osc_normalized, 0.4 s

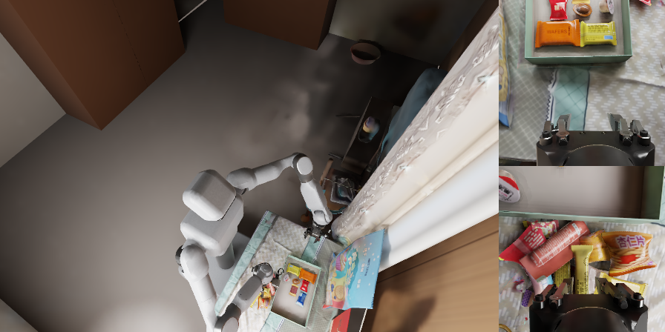R 310 -83 36, 2 -10 -99, 15 -98 10, 33. L 461 301 130, 0 -20 -98, -100 -8 2, 56. Camera 367 -347 1858, -25 47 -84, 88 47 0

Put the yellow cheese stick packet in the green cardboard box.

[-0.006, 0.003, -0.019, 0.000, 0.000, 0.000, 0.28, 0.000, 0.000, 0.000, 0.000, 0.000, 0.000, -0.29]
